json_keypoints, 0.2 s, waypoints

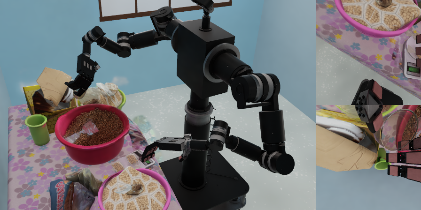R 692 -388 295, -11 27 -96, 88 48 4, 56, tips -34 90 158, -3 166 190, -32 168 149, -30 187 122. L 385 305 125, -36 -58 -73, -93 13 35, 117, tips -33 -92 162, 54 -217 211, 50 -243 185, 47 -260 153. Base. Camera 1008 1440 1367, -35 -75 -56, -90 43 0
{"right": {"points": [705.1, -421.4, 409.6, 658.7, -406.6, 293.5, 725.7, -370.3, 296.4], "thumb": [-33.6, 90.0, 158.4], "index": [-2.7, 165.6, 189.6], "middle": [-32.1, 167.9, 148.7], "ring": [-29.6, 187.1, 121.7]}, "left": {"points": [427.6, 374.6, 212.8, 321.1, 314.1, 148.8, 448.2, 295.9, 101.1], "thumb": [-32.8, -92.5, 162.2], "index": [53.7, -216.8, 210.7], "middle": [49.8, -243.4, 185.4], "ring": [46.8, -260.5, 152.5]}, "base": [0.0, 0.0, 0.000]}

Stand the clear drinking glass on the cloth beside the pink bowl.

{"right": {"points": [671.9, -406.4, 418.7, 614.8, -386.8, 308.4, 679.0, -347.6, 307.8], "thumb": [-33.3, 90.0, 158.9], "index": [-2.5, 166.1, 190.0], "middle": [-31.8, 168.2, 149.0], "ring": [-29.5, 187.4, 121.9]}, "left": {"points": [427.7, 374.5, 213.0, 321.3, 314.0, 148.9, 448.2, 295.8, 101.4], "index": [54.1, -216.9, 210.7], "middle": [50.4, -243.5, 185.5]}}
